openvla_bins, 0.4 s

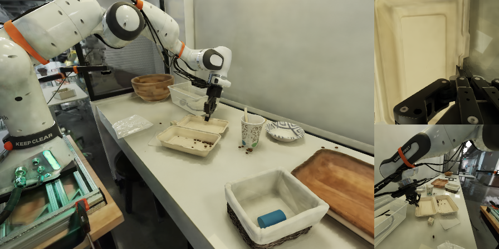R 103 -29 931, -22 96 16, 43 -5 90, 4. Camera 430, -5 -89 -45

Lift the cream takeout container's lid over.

127 120 124 139 130 122 0
